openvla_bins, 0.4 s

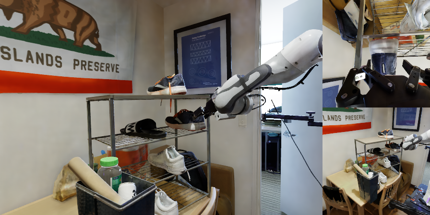R 219 63 1061, -43 56 70, -84 3 -54, 87. Camera 606, -2 -100 -4

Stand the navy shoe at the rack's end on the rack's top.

115 133 140 128 128 128 254
